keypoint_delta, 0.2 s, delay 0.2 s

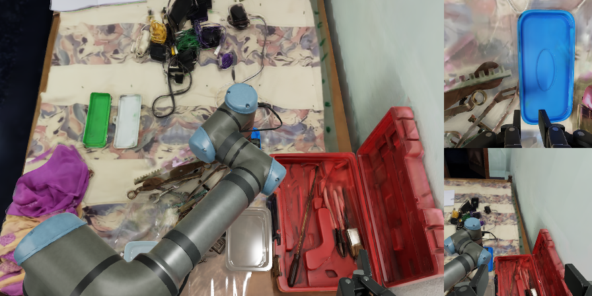R 200 427 63, 17 56 81, 98 -11 -13, 88. L 40 1046 459, 0 100 0, 100 0 0, 24. Camera 1153, 0 91 42, 100 0 0

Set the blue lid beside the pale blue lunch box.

L504549543476503500486497500
